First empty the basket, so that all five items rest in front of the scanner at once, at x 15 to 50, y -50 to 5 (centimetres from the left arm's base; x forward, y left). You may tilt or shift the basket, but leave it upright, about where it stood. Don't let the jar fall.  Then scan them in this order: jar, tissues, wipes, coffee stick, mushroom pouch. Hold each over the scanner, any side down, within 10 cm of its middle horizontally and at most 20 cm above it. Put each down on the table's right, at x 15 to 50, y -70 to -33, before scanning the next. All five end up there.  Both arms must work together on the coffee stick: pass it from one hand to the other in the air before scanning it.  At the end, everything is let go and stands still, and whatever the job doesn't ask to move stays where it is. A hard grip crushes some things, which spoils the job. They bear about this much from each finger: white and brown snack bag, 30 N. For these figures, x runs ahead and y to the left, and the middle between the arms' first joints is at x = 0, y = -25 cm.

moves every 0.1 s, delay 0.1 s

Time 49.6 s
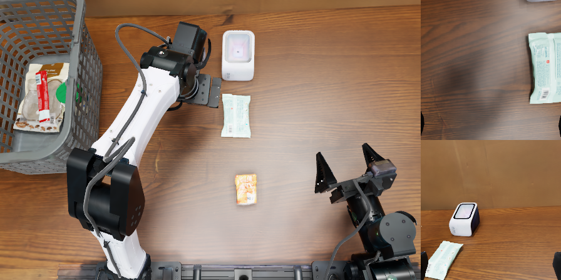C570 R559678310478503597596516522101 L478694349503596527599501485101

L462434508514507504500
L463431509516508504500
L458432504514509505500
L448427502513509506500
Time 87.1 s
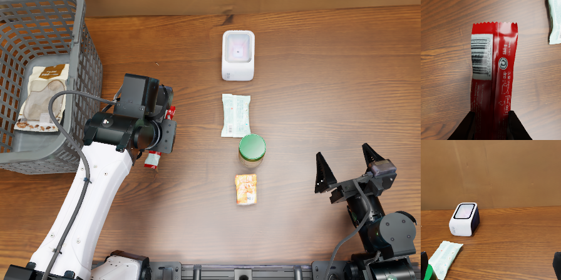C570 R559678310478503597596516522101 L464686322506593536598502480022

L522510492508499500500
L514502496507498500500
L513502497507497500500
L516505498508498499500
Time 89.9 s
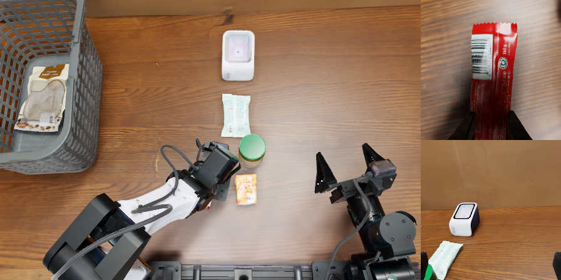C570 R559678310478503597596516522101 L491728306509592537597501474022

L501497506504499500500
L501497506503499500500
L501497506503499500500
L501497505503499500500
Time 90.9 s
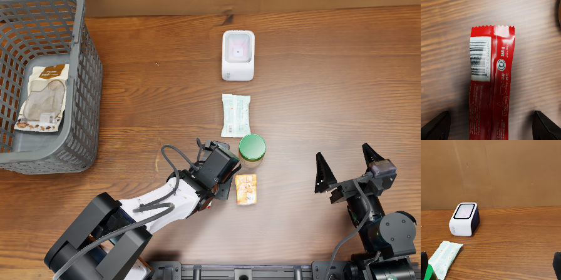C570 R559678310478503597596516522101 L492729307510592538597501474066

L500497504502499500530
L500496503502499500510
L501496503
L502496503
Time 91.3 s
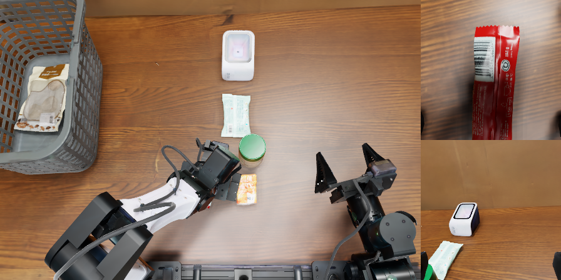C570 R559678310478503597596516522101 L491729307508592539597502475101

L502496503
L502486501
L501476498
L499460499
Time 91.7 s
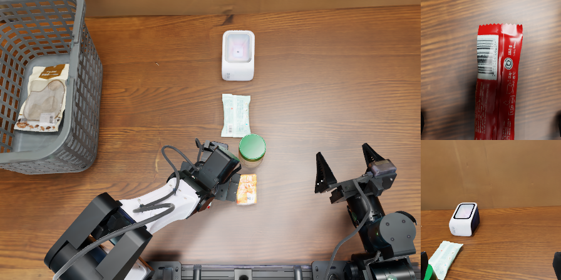C570 R559678310478503597596516522101 L490728306506592538597504476101

L500447505505502497500
L492436515507503497500
L482433521508505498500
L473434524508507500500
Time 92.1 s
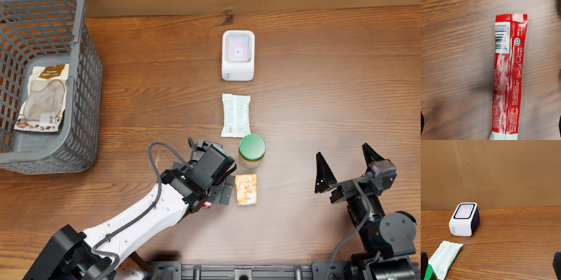C570 R559678310478503597596516522101 L485716303503593536597506475101

L470435524507510501500
L469435522506512502500
L469435522506514502500
L469434521507515502500
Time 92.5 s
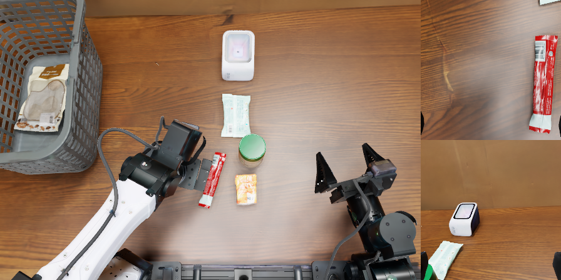C570 R559678310478503597596516522101 L471698309499592539596512473101

L468434520507515503500
L467434519507515503500
L467434519507515503500
L466436519507516503500
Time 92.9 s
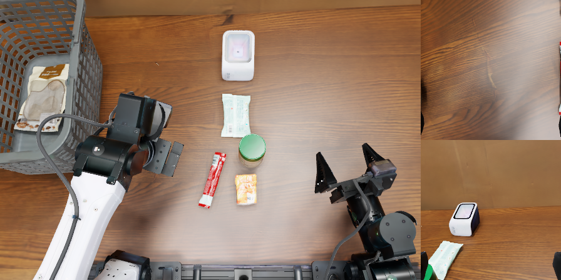C570 R559678310478503597596516522101 L457679314497591541593518468101

L466439519506516504500
L464444519505517505500
L461446519506518506500
L463457518507518506500
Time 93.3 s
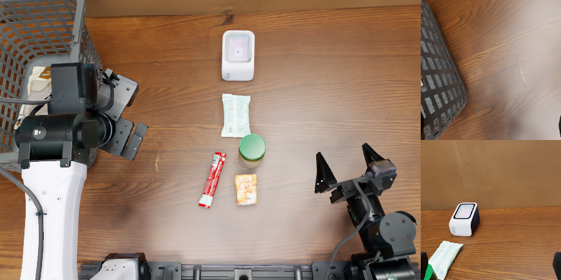C570 R559678310478503597596516522101 L443661319495590544589524461101

L466466516507518505500
L469472513505518505500
L481479510505515503500
L479482511506516504500
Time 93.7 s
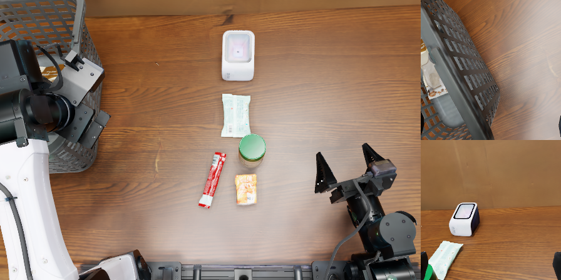C570 R559678310478503597596516522101 L429652323494588547583530453101

L474483511506516504500
L465482513507516505500
L478486510506514504500
L478488510506515504500
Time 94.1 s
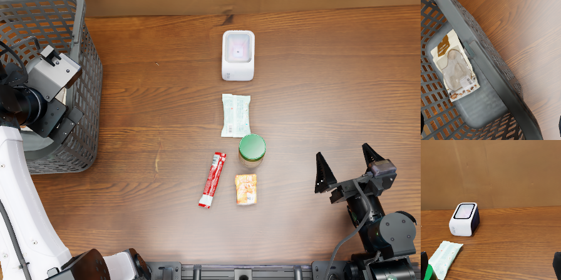C570 R559678310478503597596516522101 L418650326494587549577536446101

L473488512507516505500
L463489513507516506500
L475491511506514504500
L477495513507515505500
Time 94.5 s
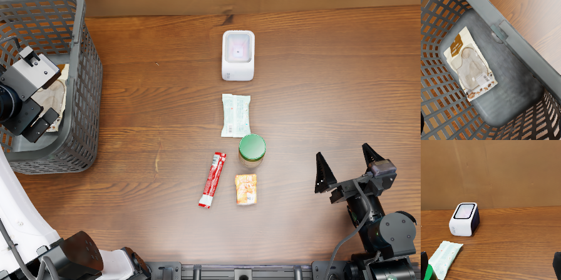C570 R559678310478503597596516522101 L407650328494586551569540440101

L474498514507515506500
L466502515506515507500
L476501512505513505500
L479507513504512505500
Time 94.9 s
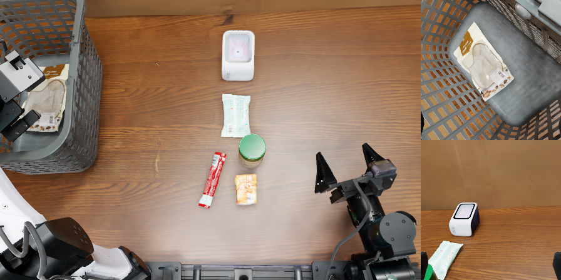C570 R559678310478503597596516522101 L397653330495585552561544434101

L480511513504511505500
L476520513503511505500
L484521508501508502500
L487528507499508501500
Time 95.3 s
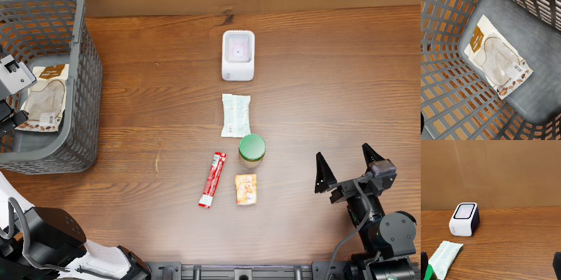C570 R559678310478503597596516522101 L389658334492584554552550431101

L487531508498507502500
L483538508497507502500
L487532504497505501500
L486533503496504502500
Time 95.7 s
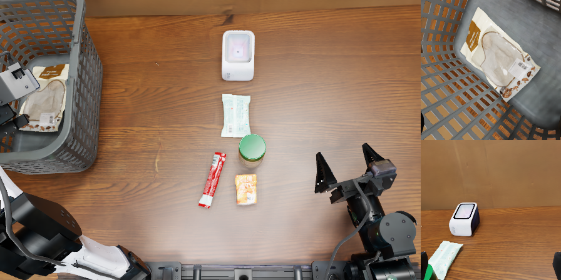C570 R559678310478503597596516522101 L385667337493585553546550427101

L484533504497504503500
L481539505496505503500
L486534502496504501500
L485534502496504502500
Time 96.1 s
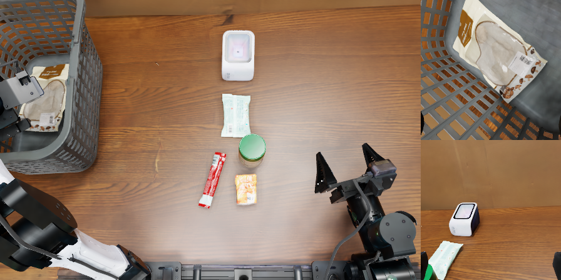C570 R559678310478503597596516522101 L380678339491586550542549424101

L483533504497504503500
L481539505496505503500
L487533501496504501500
L488530500496504501500
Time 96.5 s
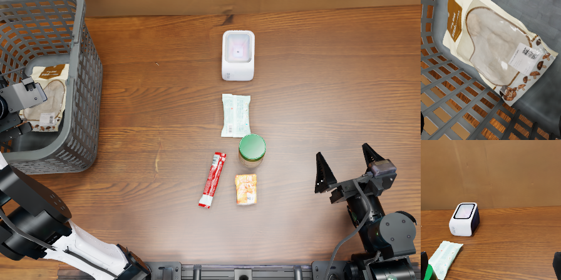C570 R559678310478503597596516522101 L375688341488587547538548421101

L488525501497503502500
L487525502498503502500
L489526500497503501500
L492520498498503500500
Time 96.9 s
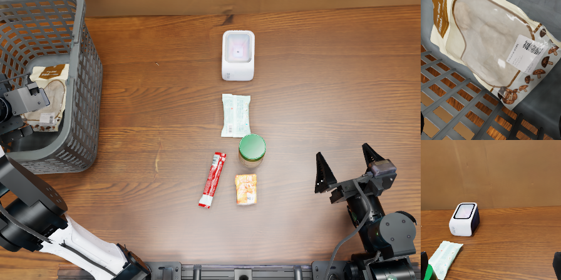C570 R559678310478503597596516522101 L372695343486588545534547418101

L492516498
L493514498499502500500
L493515499
L494516499
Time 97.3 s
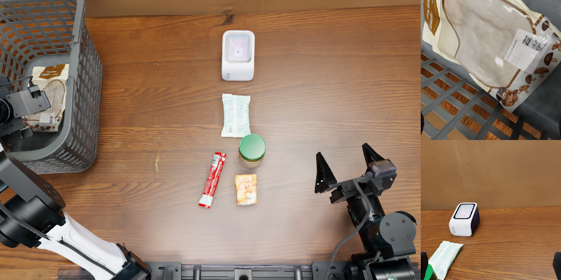C570 R559678310478503597596516522101 L370698343485589544533546417101

L494516499498502499500
L494515499
L494513499
L495508500
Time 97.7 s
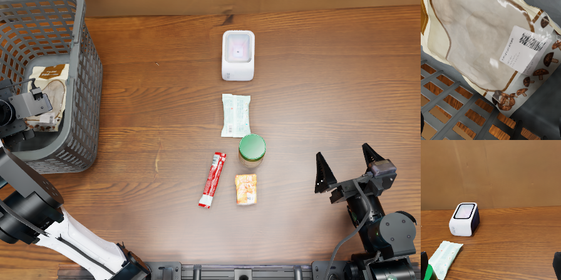C570 R559678310478503597596516522101 L370702343485590541532544416101

L495504500
L496503499
L496503499
L496503499
L496503499
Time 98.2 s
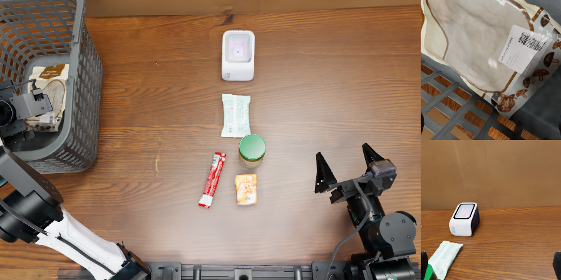C570 R559678310478503597596516522101 L369703343485590541532544416101

L497503500
L500502502
L501500503
L502498503
